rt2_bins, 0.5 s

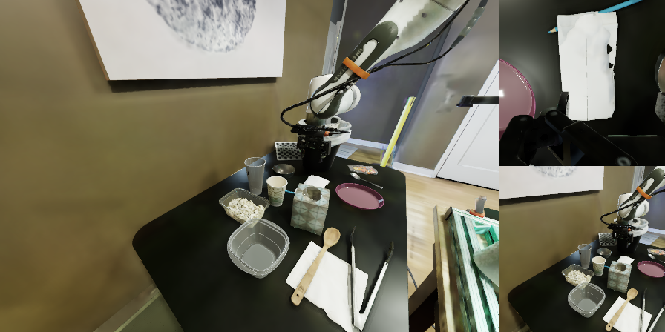R 557 -151 165, -1 -3 -100, 100 -2 -1, 81. Camera 283 536 499, 63 -63 -46, -72 -69 -3

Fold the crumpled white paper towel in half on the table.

0 128 128 127 128 128 128 0
